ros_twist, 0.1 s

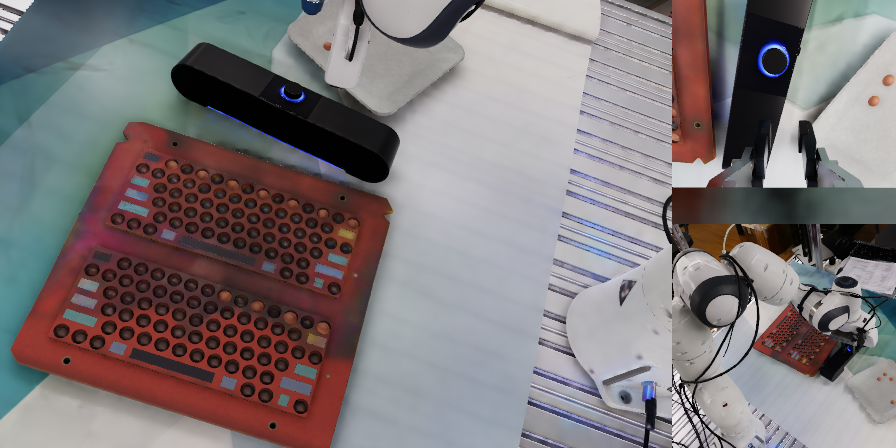R 454 -152 117, -1 -1 -100, 16 -99 1, 24. Camera 385 415 733, 1 -50 -87, -93 -31 18

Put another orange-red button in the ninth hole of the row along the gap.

twist: {linear: {x: -0.005, y: -0.149, z: -0.011}, angular: {x: 0.01, y: 0.03, z: 0.59}}
gripper: {position: 0.023}
